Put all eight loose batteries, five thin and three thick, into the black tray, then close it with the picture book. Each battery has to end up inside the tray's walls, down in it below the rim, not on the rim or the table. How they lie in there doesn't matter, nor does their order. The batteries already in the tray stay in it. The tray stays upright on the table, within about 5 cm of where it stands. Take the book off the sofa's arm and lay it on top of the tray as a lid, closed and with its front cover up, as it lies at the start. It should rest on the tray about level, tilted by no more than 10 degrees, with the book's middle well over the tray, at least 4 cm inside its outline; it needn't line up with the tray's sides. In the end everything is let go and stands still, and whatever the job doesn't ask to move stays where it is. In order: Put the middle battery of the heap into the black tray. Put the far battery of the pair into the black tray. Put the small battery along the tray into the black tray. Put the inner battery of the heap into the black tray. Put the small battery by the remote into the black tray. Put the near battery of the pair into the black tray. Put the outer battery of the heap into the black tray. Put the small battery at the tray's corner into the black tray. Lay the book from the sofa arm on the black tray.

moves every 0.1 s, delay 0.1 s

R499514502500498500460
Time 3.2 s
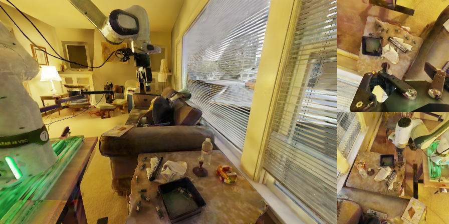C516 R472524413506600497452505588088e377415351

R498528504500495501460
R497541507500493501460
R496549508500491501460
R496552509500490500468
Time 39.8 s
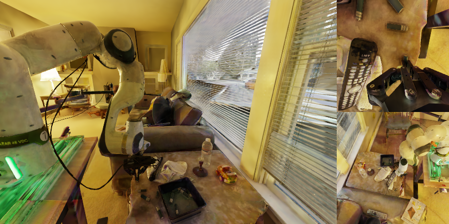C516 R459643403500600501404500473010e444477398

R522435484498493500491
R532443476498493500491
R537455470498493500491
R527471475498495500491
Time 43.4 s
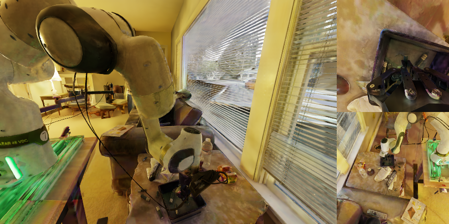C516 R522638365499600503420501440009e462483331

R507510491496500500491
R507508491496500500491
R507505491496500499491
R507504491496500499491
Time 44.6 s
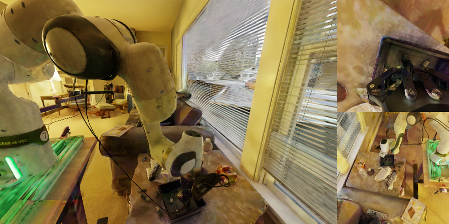C516 R524641363500600500421500439009e463486332

hold
hold
R499499500500500501514
R499499500500500501512
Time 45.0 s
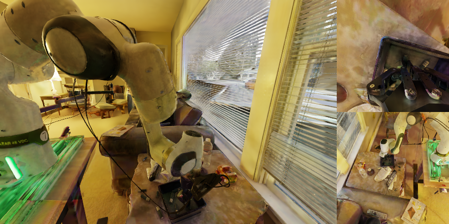C516 R524641363500600500420500440010e463486332

R499499501500500500511
R500499502
R500499502
hold
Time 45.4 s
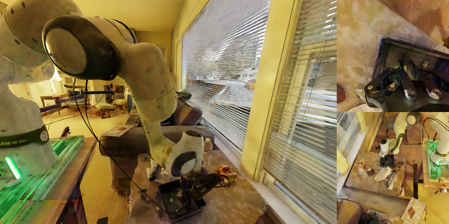C516 R524642363500600500420500440021e462485332

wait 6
R499486500500499500500
R499473501
R484458503500494500500
R466448504500489501500
R449455504500488502514
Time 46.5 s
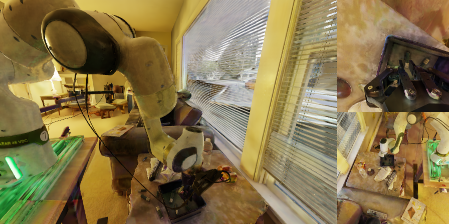C516 R525636365501600500422501438021e462482333

R441466503500489502514
R438478504501490501511
R452486501501494501500
R454490500501494500500
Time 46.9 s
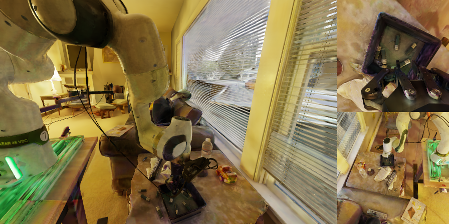C516 R511628368500600500429499430035e459470334

R455491502500494500500
R451492504500493499500
R462491503500495499500
R461491503500495499500
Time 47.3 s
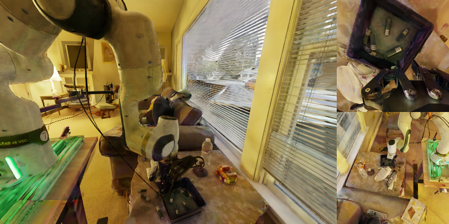C516 R498629369499600500434500425035e458466337

R460491504500494499500
R454492504500493499500
R464492503500495500500
R469499503499494500500
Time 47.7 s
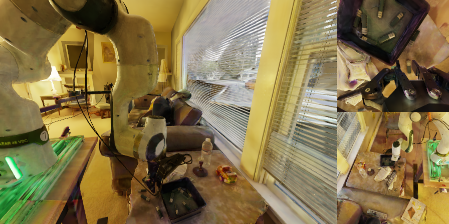C516 R487629371499600500438500421035e458464345

R474505503500494499500
R476509502500494499500
R477512502500494500500e502516543
R483515504500495500500
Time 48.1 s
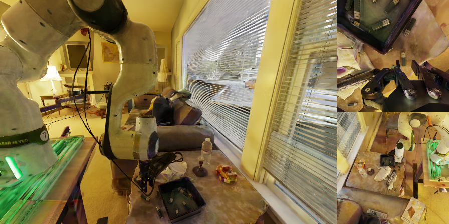C516 R478630372500600499443499418035e457464355

R492517503501496500500
R499518499
R504518498
R503517499
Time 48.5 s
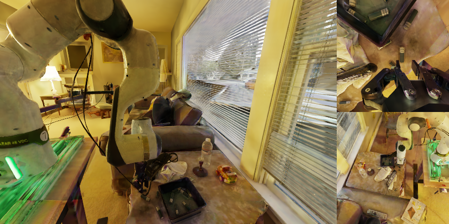C516 R474633373500600499447499415035e458467359

R502516500501499500500
R502516501
R502514501
R502511501
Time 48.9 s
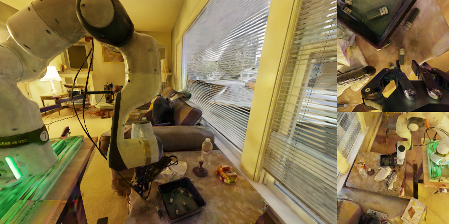C516 R474636373499600499447499415035e460470357

R502508501
R502506501
R502505501
R502504500
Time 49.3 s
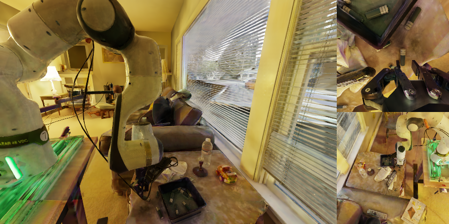C516 R474637373499600500447499415035e460472356

R501504500
R501503500
hold
hold
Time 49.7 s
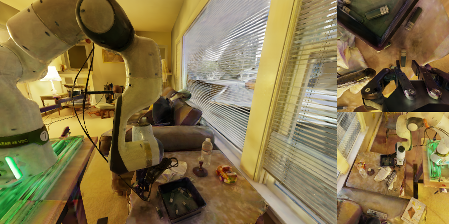C516 R475638373500600500447500415035e461472355

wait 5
R501505499500499500500
R502509498
R503513498
R502513499500498500500
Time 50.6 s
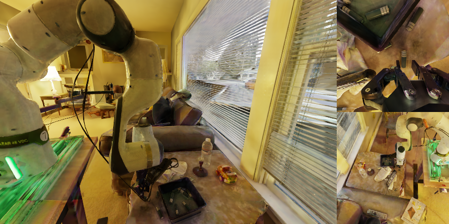C516 R475639373500600500447500415035e461474355

R501513499
R501512500
R501512500
R501512500
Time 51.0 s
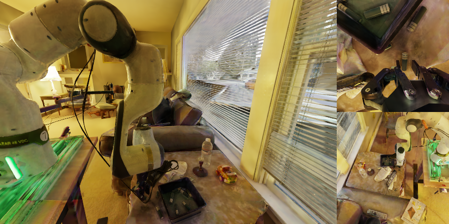C516 R475642373500600499449499414035e462477354

R501510499
R501507499
R500505500
R500503500
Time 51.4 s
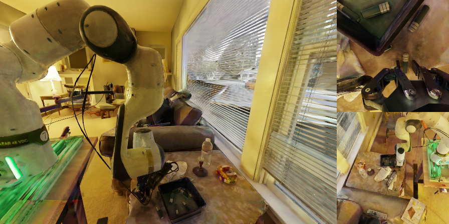C516 R476645373500600500449500414035e463479353

hold
hold
hold
hold
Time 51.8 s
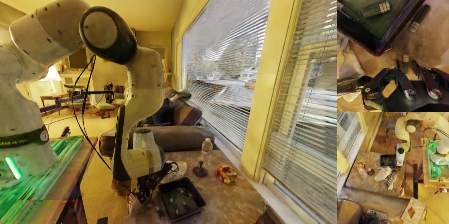C516 R476645373500600500449500414035e463479353

hold
hold
hold
hold
R500499500500500500466
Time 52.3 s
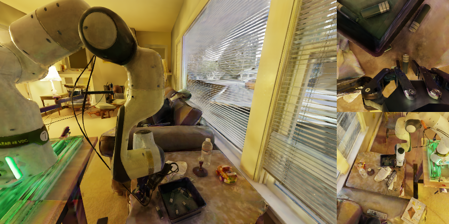C516 R475646373500600500449500414035e463480352

R500499500500500500466
R500499500500500500469
R500499500500500500479
R500499500500500500486
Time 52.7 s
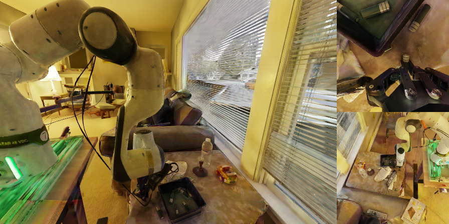C516 R475646373500600500449500414014e463479353

R500499500500500500487
R500499500500500500487
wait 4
R501486500500502500490
R501473500500503500490
R507456498500511500490
R511443495500517500490
R509449494499514500490
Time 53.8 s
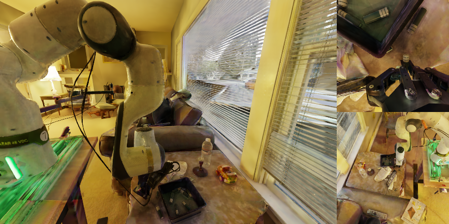C516 R478641373500600501443501418014e462476353

R515455491499514500490e484452478
R519463486499515501490
R519471481499514502490
R525479477500514502490
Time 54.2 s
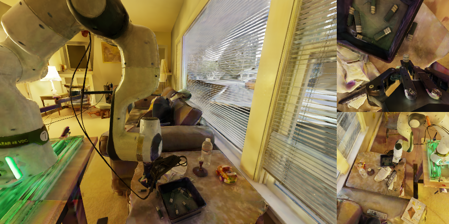C516 R486631373502600500429501429014e458465352

R529486477500514502490
R534491479500514502490
R526495486500510502490
R530500488500510502490
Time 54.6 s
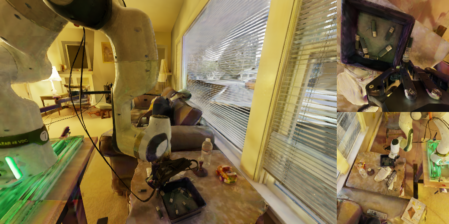C516 R495626366501600500419501442014e457463339

R533506488500512502490
R538510487500513502490
R534520489501514501490
R527527491502514501490
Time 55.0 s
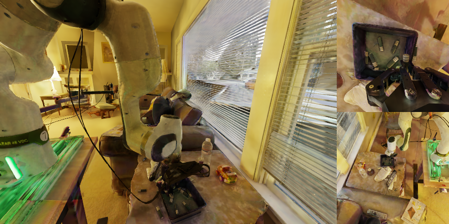C516 R505626362501600499411500454014e457464335

R519531494502513502490
R514530496501512502490
R510524498501509502490
R507520499500507501490
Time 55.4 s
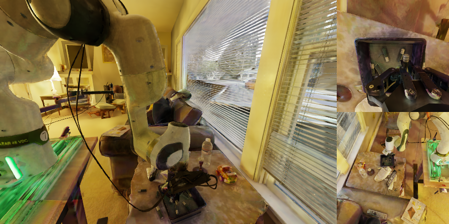C516 R511632360501600500407501464014e459471333

R504517499500506501490
R503516499500505501490
R502515499500504501490
R502515498500504501490
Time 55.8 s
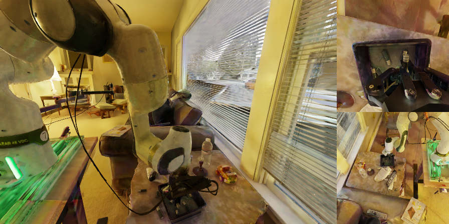C516 R512636360500600501405501469014e460475332

R502516498499504501490
R502514498499503501490
R502512498
R501509498
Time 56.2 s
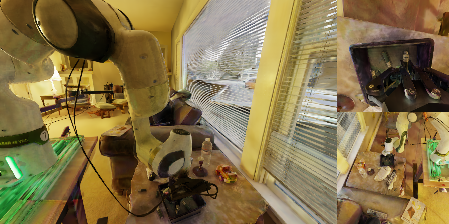C516 R512639360500600501404500471014e461478332

R501506497
R501505497
R501505497
R500504498
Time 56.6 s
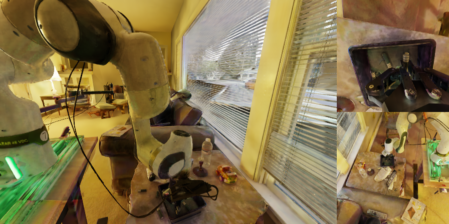C516 R513640360500600501404500472014e461479333

R500503499
R500502499
hold
hold
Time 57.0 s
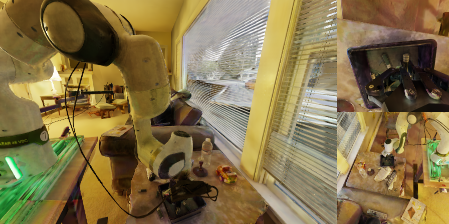C516 R513641360499600500404499473014e462479334

hold
hold
hold
hold
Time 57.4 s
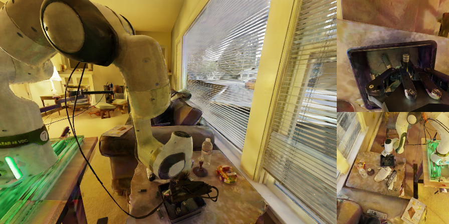C516 R513641359499600500404499473014e462479334

R500499500501500500514
R499500500501500500512
R499500500501500500512
R499500501
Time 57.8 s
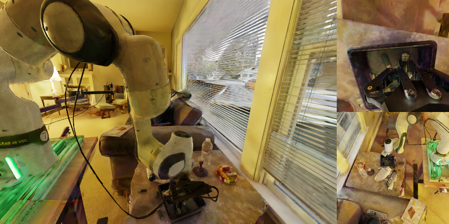C516 R513641359499600500404499472024e462479334

R499500501
hold
hold
R499499502
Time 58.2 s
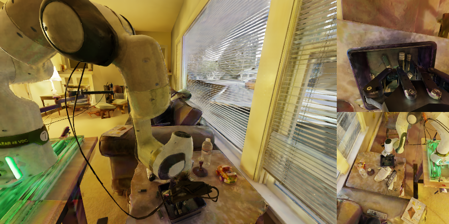C516 R513641359499600500404499472026e462479334

R499499502
R499499502
R499499502
R499487502500501500500
R499474502
R493456511500507500500
R486441518499512500500
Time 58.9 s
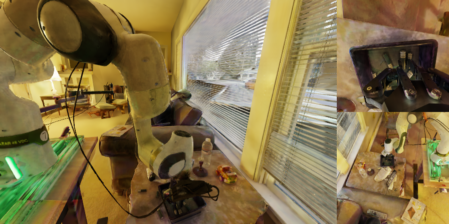C516 R514639360500600501404500473026e461478334

R477446527498513501508
R470457533497513501508
R465470536496512501506
R472481525497509501500
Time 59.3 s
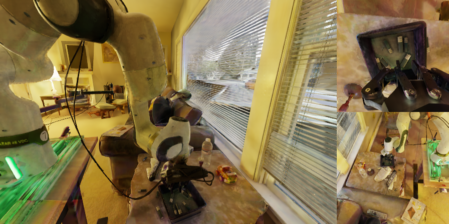C516 R510627369500600503401501483034e459468337

R476487525497509500500
R478490524497510499500
R477491529497511499500
R482491522497509499500
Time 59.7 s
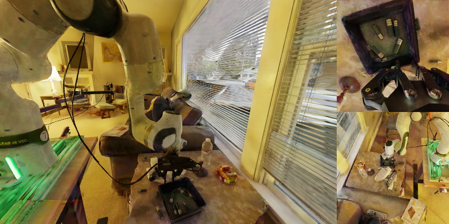C516 R502626380498600502401499490034e458464344

R483490524497509498500
R483490526497509498500
R479490530498510498500
R484490522498508498500
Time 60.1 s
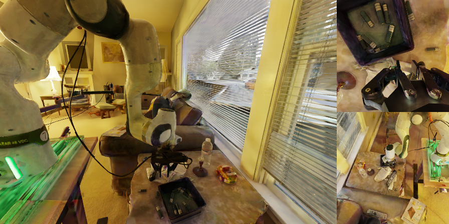C516 R497626390498600502400498497034e458463353

R483490524497509498500
R483490525497510498500
R480490531497511498500
R485490523498508498500
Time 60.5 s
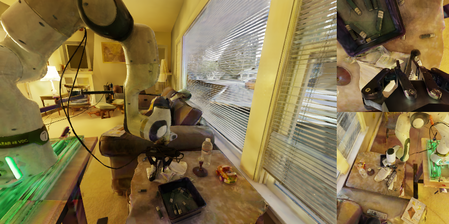C516 R491626400498600502400498504034e456463361

R484490525498508498500
R484490526498509497500
R481490530498511497500
R486490522498508498500
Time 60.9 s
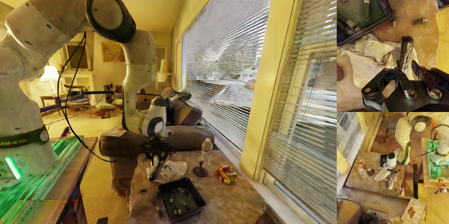C516 R485626410498600502401497510034e454462368

R485490525498508498500
R484490526498509498500e481489532
R481491531498511498500e479490535
R486491524497509497500
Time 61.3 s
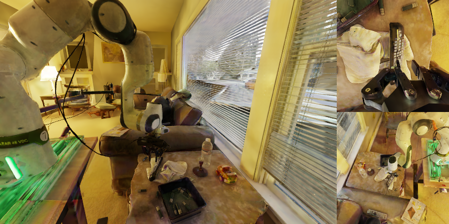C516 R480625419497600502401497517034e452462376

R485491526497508497500
R486491528498509497500
R485491532498510497500
R490492524498508497500
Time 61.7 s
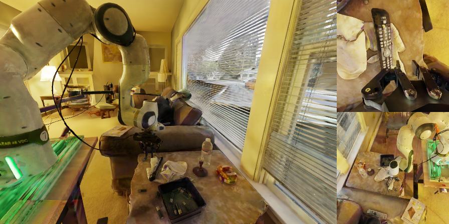C516 R473625429497600502403497523034e448462384

R490495527498509497500
R489497530498510497500
R487500535497511497500
R491501526497509497500
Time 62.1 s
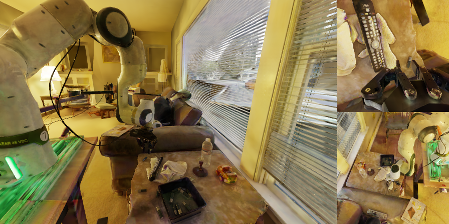C516 R467624438498600503405497530034e444462390

R493512521497509498500
R497521515497509498500
R500526512497510498500
R501527511497509498500
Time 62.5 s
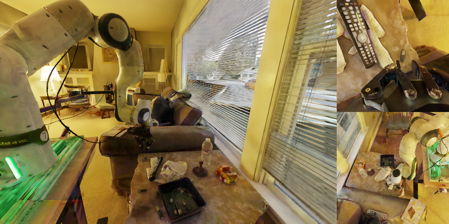C516 R463626445498600502407497537034e441464395

R501524512497508498500
R503520510498506497500
R505516507498505497500
R507514504498504497500
